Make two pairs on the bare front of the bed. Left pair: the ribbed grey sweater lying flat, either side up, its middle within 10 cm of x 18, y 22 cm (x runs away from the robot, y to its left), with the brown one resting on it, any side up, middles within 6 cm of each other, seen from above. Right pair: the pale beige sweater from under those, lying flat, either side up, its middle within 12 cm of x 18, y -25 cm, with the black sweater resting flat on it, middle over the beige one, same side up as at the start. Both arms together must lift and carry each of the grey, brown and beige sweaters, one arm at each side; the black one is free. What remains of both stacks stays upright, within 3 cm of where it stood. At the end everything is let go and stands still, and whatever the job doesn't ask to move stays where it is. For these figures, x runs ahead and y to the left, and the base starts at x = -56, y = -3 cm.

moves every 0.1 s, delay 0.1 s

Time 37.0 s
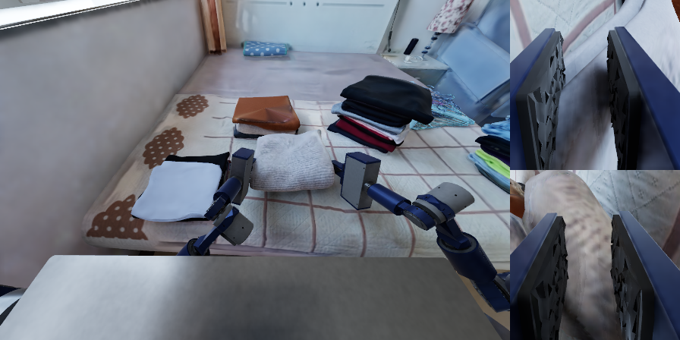C550 R580619357486545588511589456016e647617257 L505619359524544586515410542015e449630251 E500548

R495512492 L507511493
R495512492 L507511493
R495507494 L507507496
R495507496 L506508497e506499485
R494511496 L506510497e506499481
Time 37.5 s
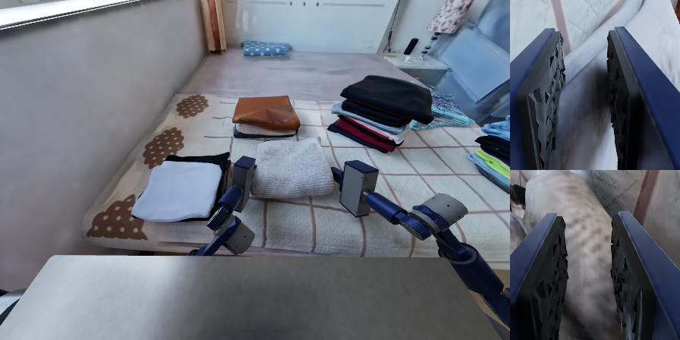C550 R581625355486544588511589457016e649617251 L506625357524544586515410542015e449631244 E500548

R494513495 L506512496
R494509496e503499494 L506509497
R500506496e511491498 L501503498
R505504496 L496498499e503499490
R506503496 L496498500e506498489
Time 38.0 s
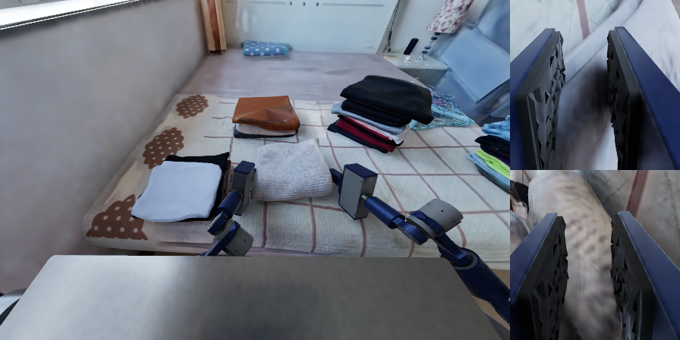C550 R581628354483543589510590458015e652615248 L506629356526544586515410541015e449631240 E500548

R506500498 L495498500
R507499499 L494497500
R508499499 L493498500500501500500
R507499499 L493499500e505498494
R508489500498500500500 L494486500498500500500e516492498
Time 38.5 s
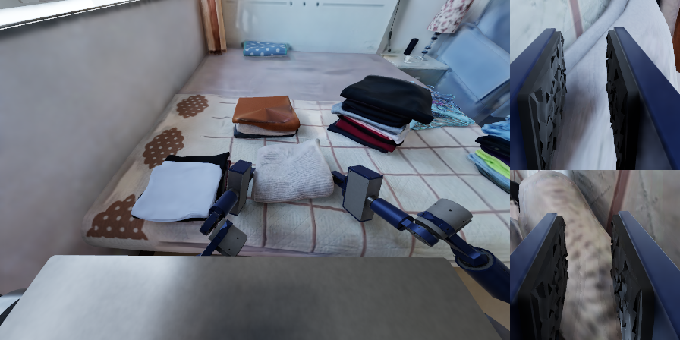C550 R583628352481544588511590457015e658610248 L504627355529543585515410541015e451631237 E500548

R509478499496500500500 L494474500496500500500
R506485500 L497483500
R502496501 L499496500
hold
hold
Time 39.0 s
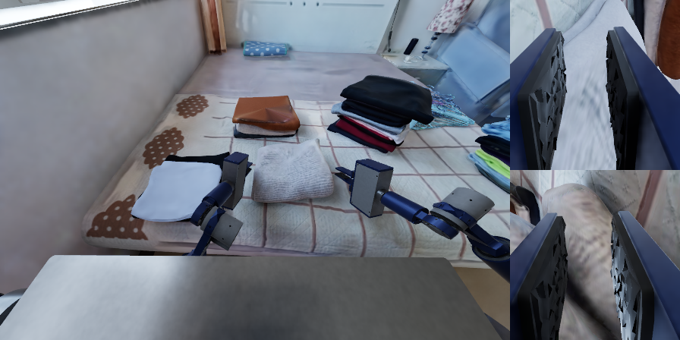C550 R586622352481547586510588454015e662602253 L502620356529546584515411543015e456628239 E500548

hold
R499497504 L500498503
R499493509 L499495505500502500500
R498491511 L499494506500503500500
R498491511 L499494507500503499500
R499492511 L499494506500503499500
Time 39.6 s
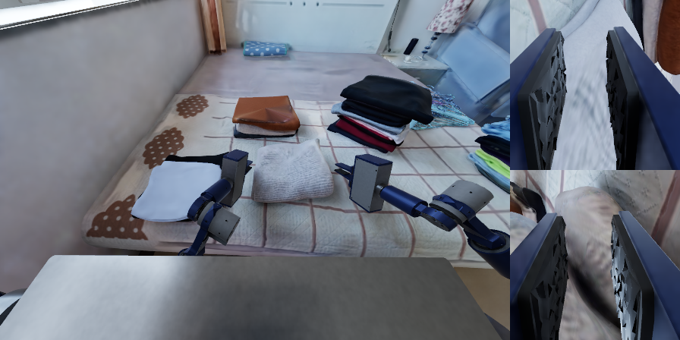C550 R586619356482547586511588454015e661603257 L502619358532546582516411543015e456627242 E500548

R499492511 L498494506500502500500e506496504
R499491511 L498494506500502500500e507495504
R498491512 L499494506500503500500
R499494508 L499496504
R499494507501500501495e500496506 L499495504500502500500
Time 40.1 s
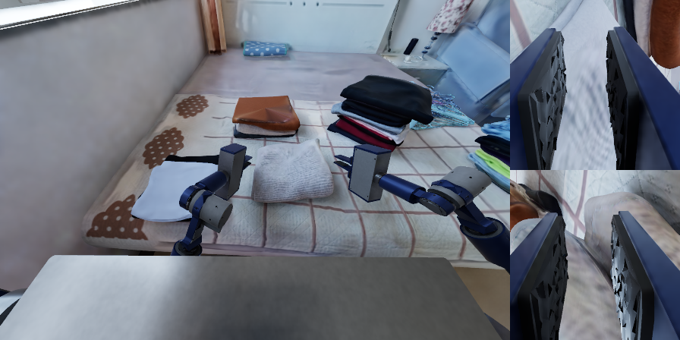C550 R585614362481547586510588454015e658604262 L501616360536546581519411543015e458626246 E500548

R499493510501500500495 L499495505500503500500
R499492511 L499494506
R498491511 L499494506500502499500
R498491511 L499494506500503499500
R499491511 L499493506501503500500
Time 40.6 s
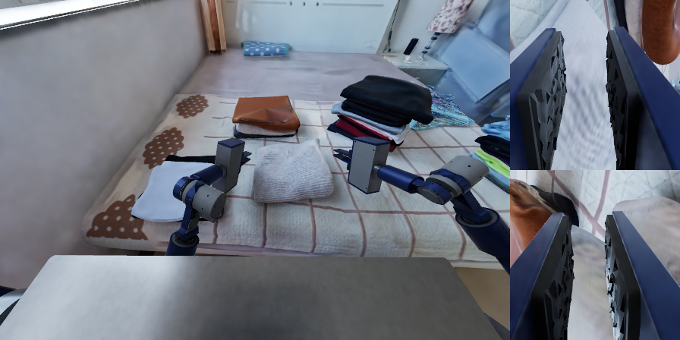C550 R585610367482546587511589455011e656603267 L501613363540546579520411542015e458625250 E500548

R499492511 L499493506501503500500
R498492511 L499494506500503500500
R498494507 L499496504
R499494507e501495505 L499496505500501500500
R499493510500499501500e500495507 L499495506500502500500
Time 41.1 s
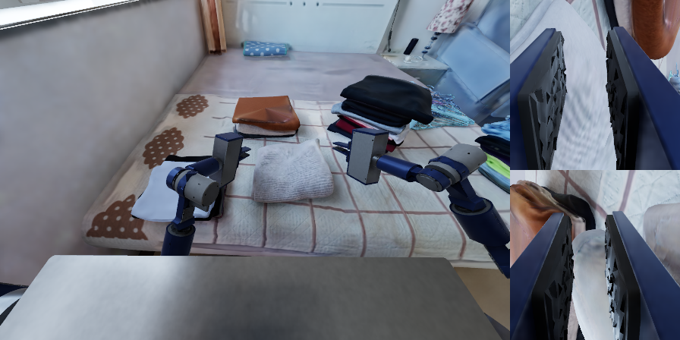C550 R584607372482546587510589455011e653603272 L500610366543546578522411541015e458624255 E500548

R498491511 L499493506500503500500
R499492511 L498494506500503500500
R499492511 L498494506501503500500
R498492511 L499493506501503500500
R498491511 L499494506500503500500
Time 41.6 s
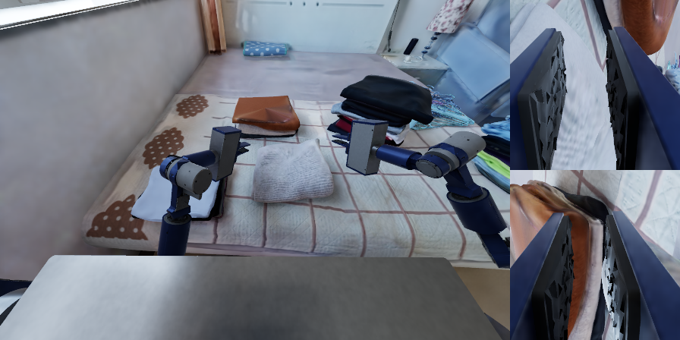C550 R583602378481546586510589455011e651601277 L499607369548546575525411539015e457622261 E500548

R499491511 L499494506
R499494507 L499496504500501500500
R499494507 L499496504500502500500
R499493510 L499494505500503500500
R498492511 L499493506500503499500
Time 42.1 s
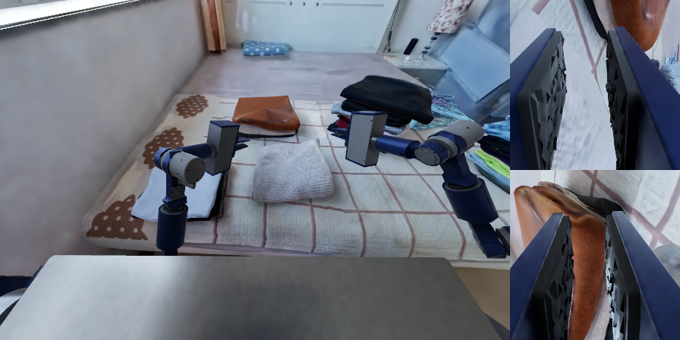C550 R583598383481546587510589455011e649600282 L499604372551546573526411538015e457620266 E500548

R498492510501499500500 L499494506500503499500
R499491511 L499494506501503500500
R499492511 L498494506
R498491511 L498494506500502500500
R498491511 L499494506500503500500
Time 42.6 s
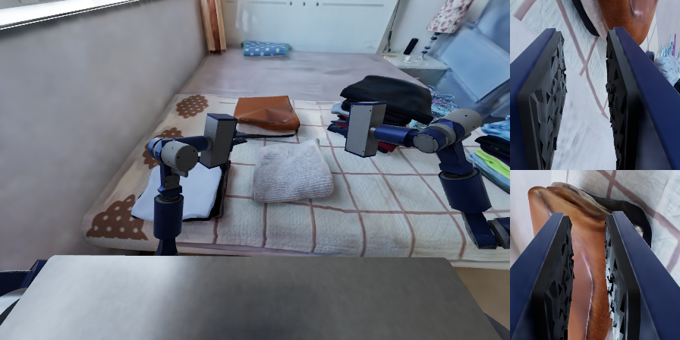C550 R582594388480546587511589456011e646598285 L498601374554545571527411536015e455619271 E500548

R499494507 L499495504
R499498508 L497496505500501500495
R498500512 L496497507500501500495
R498499514 L495496507
R498499514 L495496507
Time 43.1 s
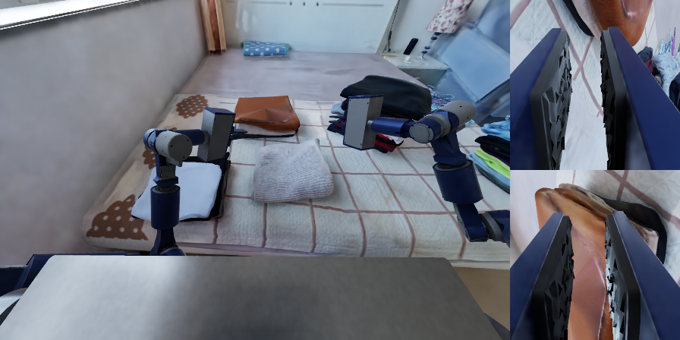C550 R582592395480546586511589455011e642597290 L496599378556545569528411536010e454616276 E500548

R498499513 L494496508
R498499513 L494495508
R498499514 L495496508
R499500510 L497497505
R499502509 L495497505
